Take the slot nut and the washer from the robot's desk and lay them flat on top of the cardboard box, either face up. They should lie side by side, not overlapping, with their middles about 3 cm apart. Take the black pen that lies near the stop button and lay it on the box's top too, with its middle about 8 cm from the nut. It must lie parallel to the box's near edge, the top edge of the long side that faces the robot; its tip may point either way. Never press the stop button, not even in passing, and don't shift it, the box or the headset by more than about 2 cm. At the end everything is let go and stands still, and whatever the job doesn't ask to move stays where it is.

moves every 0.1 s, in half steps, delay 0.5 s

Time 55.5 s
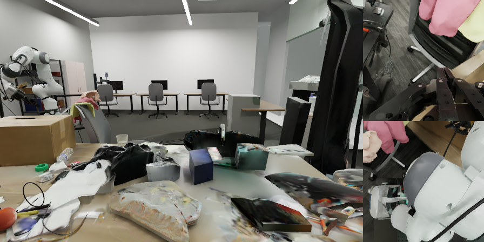C513 R212556629552567552579484441000e170453699

R501520506483492506528
R498538516465486509528
R500552533451478513525
R503554551443472515516
R501556561439466516508
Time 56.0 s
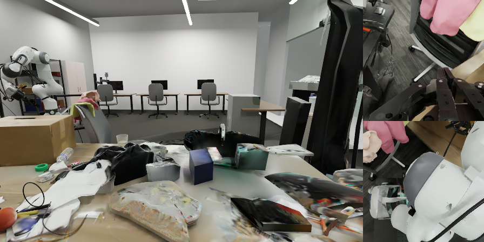C513 R211556630552567553579485441000e170453699

R498558564439464516500
R494570564440462518500
R493580562441460520500
R491606557446460522500
R490626551449462523500
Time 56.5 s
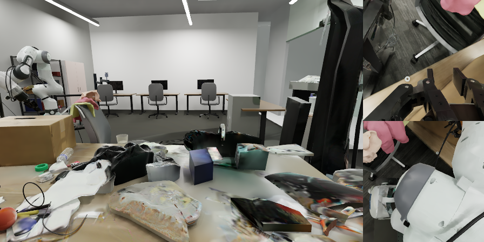C513 R210564629542581542584483449028e169451705

R490646535463468519500
R489660520476476515500
R489658505488482512500
R490656492493486510500
R493638485496490506500
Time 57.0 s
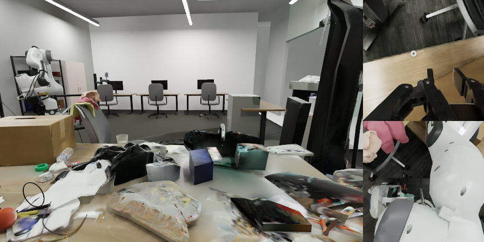C513 R210581637520597511596483477028e166447718

R497622484498492505500
R501594482499494503500
R501574482501494502500
R500548485
R501530488
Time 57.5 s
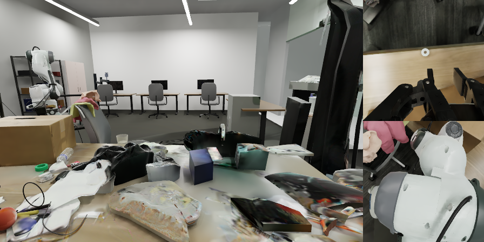C513 R209606641511599497599489491028e176451707

R500518491
R502512495
R500510496
R501510497
R499510498
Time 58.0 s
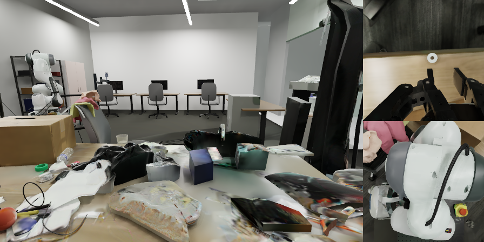C513 R209620640508600495599492493028e185459694

R499508498
R500506500
hold
hold
hold
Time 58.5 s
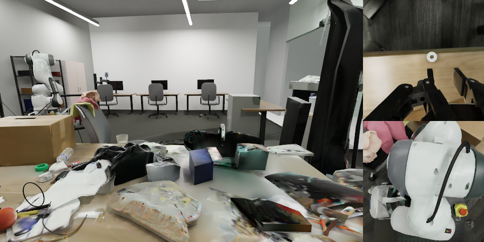C513 R209620639508600495599491493028e185459692

hold
hold
hold
hold
hold
